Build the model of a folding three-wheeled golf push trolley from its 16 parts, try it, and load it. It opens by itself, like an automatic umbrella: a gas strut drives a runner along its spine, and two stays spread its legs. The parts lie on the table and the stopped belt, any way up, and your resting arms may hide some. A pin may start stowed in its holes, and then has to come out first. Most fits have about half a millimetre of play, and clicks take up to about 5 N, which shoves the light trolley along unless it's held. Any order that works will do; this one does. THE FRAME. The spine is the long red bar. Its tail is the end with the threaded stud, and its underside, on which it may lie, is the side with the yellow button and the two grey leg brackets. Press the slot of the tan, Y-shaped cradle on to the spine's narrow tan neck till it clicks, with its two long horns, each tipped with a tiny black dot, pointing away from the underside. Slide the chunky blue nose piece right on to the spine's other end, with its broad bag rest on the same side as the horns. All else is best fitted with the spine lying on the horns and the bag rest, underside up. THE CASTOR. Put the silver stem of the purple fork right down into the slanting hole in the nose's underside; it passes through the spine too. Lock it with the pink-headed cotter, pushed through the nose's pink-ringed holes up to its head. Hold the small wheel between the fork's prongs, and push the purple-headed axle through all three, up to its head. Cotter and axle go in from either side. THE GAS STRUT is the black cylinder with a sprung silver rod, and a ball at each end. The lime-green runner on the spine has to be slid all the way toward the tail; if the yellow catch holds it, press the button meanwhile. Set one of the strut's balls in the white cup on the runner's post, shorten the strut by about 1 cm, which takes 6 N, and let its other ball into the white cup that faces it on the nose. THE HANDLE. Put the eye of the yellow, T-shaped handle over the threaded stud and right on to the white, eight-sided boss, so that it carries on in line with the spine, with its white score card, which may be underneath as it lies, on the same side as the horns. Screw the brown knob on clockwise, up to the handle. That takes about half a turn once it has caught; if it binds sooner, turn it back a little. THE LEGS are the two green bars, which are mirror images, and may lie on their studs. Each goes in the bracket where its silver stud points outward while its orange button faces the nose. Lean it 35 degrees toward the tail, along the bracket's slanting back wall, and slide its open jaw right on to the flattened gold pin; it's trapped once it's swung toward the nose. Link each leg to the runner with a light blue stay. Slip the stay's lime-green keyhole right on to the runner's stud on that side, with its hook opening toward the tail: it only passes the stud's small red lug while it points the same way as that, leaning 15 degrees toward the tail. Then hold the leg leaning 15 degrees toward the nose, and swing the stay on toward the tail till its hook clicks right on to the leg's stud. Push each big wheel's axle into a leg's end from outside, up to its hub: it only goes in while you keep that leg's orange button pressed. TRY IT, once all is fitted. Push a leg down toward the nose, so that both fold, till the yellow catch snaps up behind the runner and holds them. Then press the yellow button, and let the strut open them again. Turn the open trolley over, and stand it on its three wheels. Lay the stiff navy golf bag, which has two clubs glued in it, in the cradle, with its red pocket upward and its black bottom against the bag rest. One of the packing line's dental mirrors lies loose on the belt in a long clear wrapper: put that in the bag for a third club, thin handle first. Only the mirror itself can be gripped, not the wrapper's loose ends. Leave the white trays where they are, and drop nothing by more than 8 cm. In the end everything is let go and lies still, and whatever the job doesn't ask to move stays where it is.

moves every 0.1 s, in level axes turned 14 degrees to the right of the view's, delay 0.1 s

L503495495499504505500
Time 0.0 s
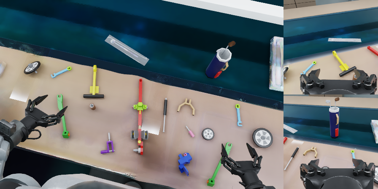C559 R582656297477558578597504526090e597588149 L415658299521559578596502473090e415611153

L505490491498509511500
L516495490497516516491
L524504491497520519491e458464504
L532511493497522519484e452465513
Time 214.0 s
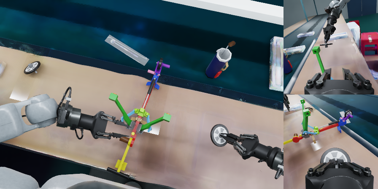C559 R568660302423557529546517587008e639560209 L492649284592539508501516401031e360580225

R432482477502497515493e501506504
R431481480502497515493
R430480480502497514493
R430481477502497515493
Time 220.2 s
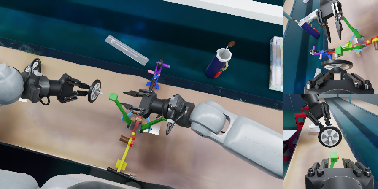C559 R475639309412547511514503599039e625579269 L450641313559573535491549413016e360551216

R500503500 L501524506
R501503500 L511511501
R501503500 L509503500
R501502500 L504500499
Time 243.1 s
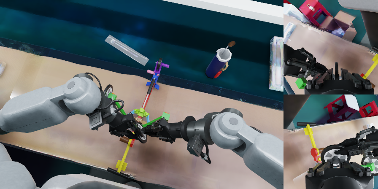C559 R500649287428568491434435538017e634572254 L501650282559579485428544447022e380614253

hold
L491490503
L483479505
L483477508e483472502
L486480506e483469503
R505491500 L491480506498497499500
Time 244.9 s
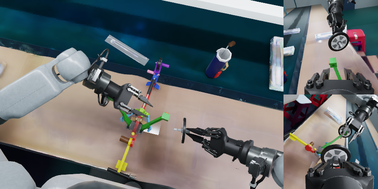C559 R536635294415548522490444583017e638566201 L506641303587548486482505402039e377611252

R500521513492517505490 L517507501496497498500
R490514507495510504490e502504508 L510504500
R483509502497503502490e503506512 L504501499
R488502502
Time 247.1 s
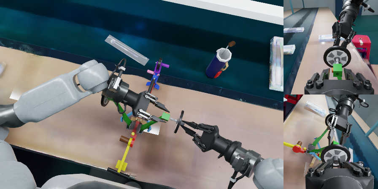C559 R531643301418545535512453587017e639567206 L520648303589545489488499401039e385619256

L501499500500500500476
L500499500500500500483
L500499500500500500493
L500499501500500500493
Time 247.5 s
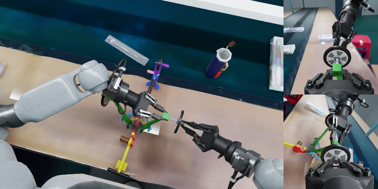C559 R531643301418545535511453587017e639567206 L521648303589545489488499401022e385619256

L500500501500500500493
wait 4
R499500501500499501490
R498500502500498501490
R499501503
hold
hold
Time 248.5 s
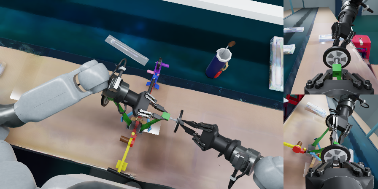C559 R531643301417545534510453587017e639567208 L521648303589545489488499401022e385619256

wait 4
R498500500
R497500500
R494500501
R491499500
R489499499
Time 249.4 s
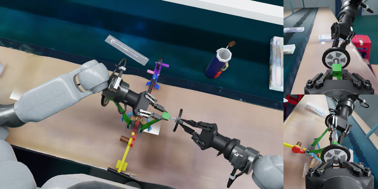C559 R530643302417545534511453587017e639567209 L521648303589545489488499401022e385619256

R488499498 L501499498
R488499497 L501499497
R492500499
R492500499
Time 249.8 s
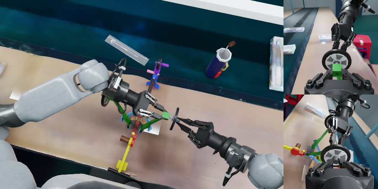C559 R527643302417544534511453587017e640567212 L521648304589545489488499401022e385619256

R494500499
R495500499
R495500499
R496500499
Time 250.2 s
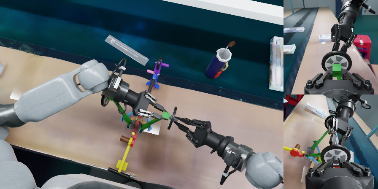C559 R525643303417544534511453587017e640567214 L521648304589545489488499401022e385619256

R497500498
R498500498
R498499498
R498500498
R499500499
R499499499
hold
L500500500500500500514
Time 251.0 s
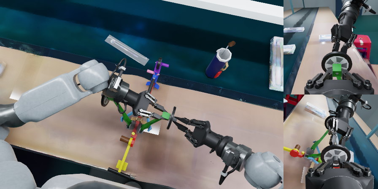C559 R524643303417544534511453587017e640567214 L521648303589545489488499401022e385619256

L500500500500500500514
L500500500500500500511
hold
hold
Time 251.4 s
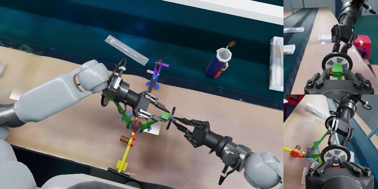C559 R524643302417544534510453587017e640567214 L521648303589545489488499401035e385619256

hold
hold
R501500501500501499514 L491496502
R501501500500501499509 L482492503
R500500500500500500507 L476488505
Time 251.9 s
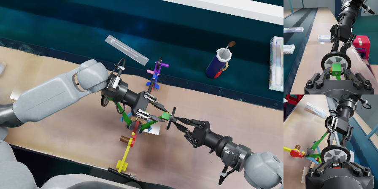C559 R524643302417545534510453587022e640567214 L518647303589545488487498401036e384618255

L476487504
R509497497 L467488493
R517492493 L459489482
R524486493 L457501466501500501500
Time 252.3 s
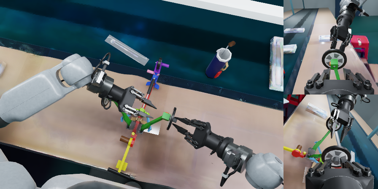C559 R526642301417545533510453588025e639567211 L506642302589544489488499401036e376610248

R527484492 L460510455
R531478491493506500500 L464520449500500502496
R534472490484510500500 L466525450
R518469494480511501500 L468530451500500501495e484446468
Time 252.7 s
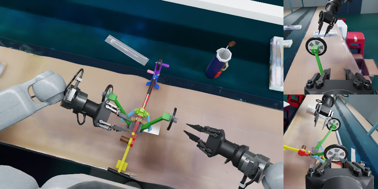C559 R536636296418548532513462591025e636566196 L490647284588546490488500401034e363592230

R502472499477511500500 L468535452e490448478
R474476501476506501493 L470537453
R455478505476501501493 L471540454
R438487504484491500491 L474544457
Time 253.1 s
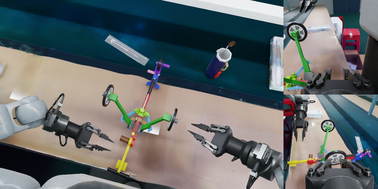C559 R534626295422558524528498596022e636567198 L477661266588546490488502401030e359573222

R430494506493484499494 L477546460
R431504503502478497493 L487542469499499502500
R434507501509474496500 L497537476
R444510499513474494500 L507524486
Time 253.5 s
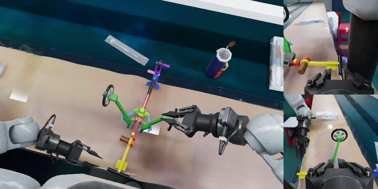C559 R509625298421561503507504600013e638568236 L470678251587548490488501401030e359571221

R452511498515474493500 L511516493
R459511496516475493500 L507507499
R464511497517477493500 L502502500
R468511496517478492500e466483551
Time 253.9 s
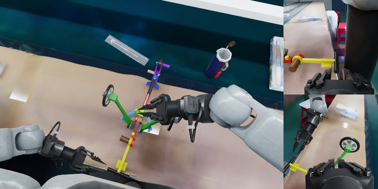C559 R492629298428569492472483595012e628566265 L473684248588547490488500401030e359577220

R471511496517478492500e464480547
R475510497518478491500
R476511497519478491500
R477510497519479491500
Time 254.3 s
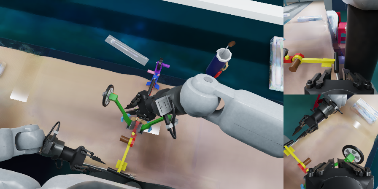C559 R481634298440580491443466575012e614560282 L473684248588547490488500401030e359577220

R480511496519479491500
R481510497519479490500
R483511497519480490500
R484510498520480490500
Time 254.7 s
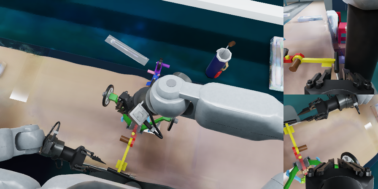C559 R474638298453588499420458544012e599552294 L473684248587547490488500401030e359577220

R486511497520481489500
R487510497519482490500
R489509497517483491500
R493509503511489493500
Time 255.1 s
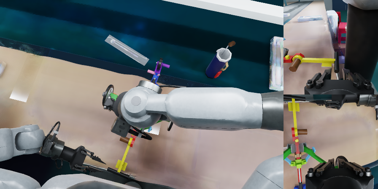C559 R468641299463592512409461514012e583543300 L473684248587547490488500401030e359577220

R494508507506494496500
R497505508503498498500
R499502503
hold
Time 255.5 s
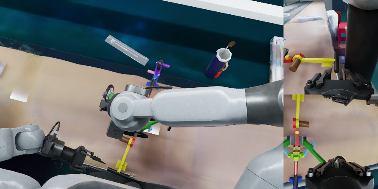C559 R466644300467593518406467500012e575540302 L473684248587547490488500401030e359577220

hold
hold
L506504499
L512507499500501501500
L518507498500501501500
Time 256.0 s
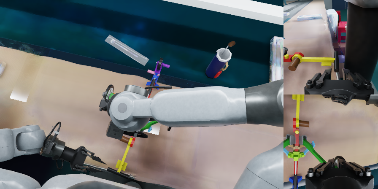C559 R466644300467593519406467499012e575540302 L474686248587548490488500401030e360579220

L518506499501501501500
L517505498
Re504507501 L515504499500500500500
Re504507501 L509502500500500500477
